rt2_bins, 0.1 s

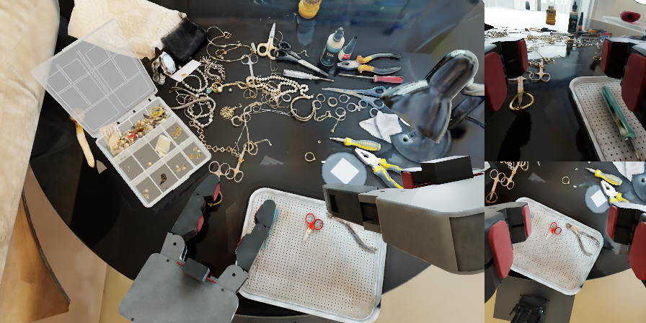R 364 -127 246, 30 6 -95, 17 -98 -1, 106. L 387 75 78, 86 -47 -19, -47 -88 6, 106. Camera 253 93 753, 30 -3 -95, -2 -100 3

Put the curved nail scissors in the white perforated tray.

0 128 128 128 128 128 128 0 131 134 130 125 128 132 1
